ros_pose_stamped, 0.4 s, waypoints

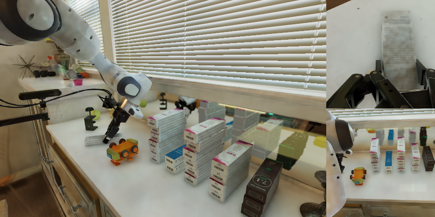R 519 291 20, -53 27 -81, 46 89 0, 51. Camera 215 -469 388, 63 72 -28, 75 -66 -2
pose: {position: {x: 0.5193, y: 0.2913, z: 0.0196}, orientation: {x: -0.224, y: -0.923, z: -0.072, w: 0.303}}
gripper: {position: 0.0506}

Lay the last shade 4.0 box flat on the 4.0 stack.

pose: {position: {x: 0.5233, y: 0.2918, z: 0.0204}, orientation: {x: -0.226, y: -0.923, z: -0.071, w: 0.302}}
gripper: {position: 0.0061}
